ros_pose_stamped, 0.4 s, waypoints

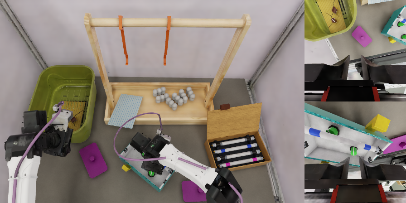R 220 -10 104, 11 -5 -99, -34 -94 0, 34. L 264 330 251, 41 -10 -91, -25 -97 0, 40. Camera 4 -2 1050, 50 0 -86, 1 -100 1
right_pose: {position: {x: 0.2197, y: -0.0104, z: 0.1040}, orientation: {x: 0.983, y: -0.172, z: 0.061, w: 0.013}}
right_gripper: {position: 0.0340}
left_pose: {position: {x: 0.2643, y: 0.3303, z: 0.2514}, orientation: {x: 0.968, y: -0.123, z: 0.216, w: 0.026}}
left_gripper: {position: 0.0396}

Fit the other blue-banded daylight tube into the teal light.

right_pose: {position: {x: 0.2199, y: -0.0270, z: 0.1249}, orientation: {x: 0.980, y: -0.190, z: 0.059, w: 0.029}}
left_pose: {position: {x: 0.2629, y: 0.3183, z: 0.2476}, orientation: {x: 0.961, y: -0.171, z: 0.214, w: 0.031}}
left_gripper: {position: 0.0263}
